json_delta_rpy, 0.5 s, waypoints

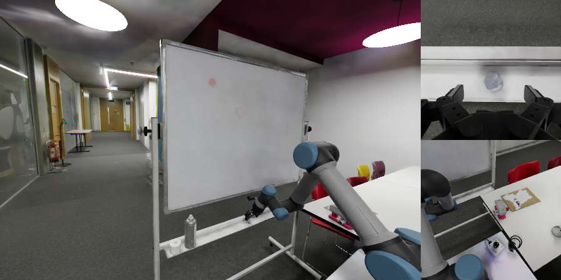R 696 79 -18, 47 0 -88, 0 -100 0, 85. Camera -96 881 654, 86 -49 -13, -49 -87 3

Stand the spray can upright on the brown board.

{"arm": {"position": {"x": 28.9, "y": 152.4, "z": 33.8}, "rotation": {"roll": 0.7, "pitch": -12.8, "yaw": 13.1}}}
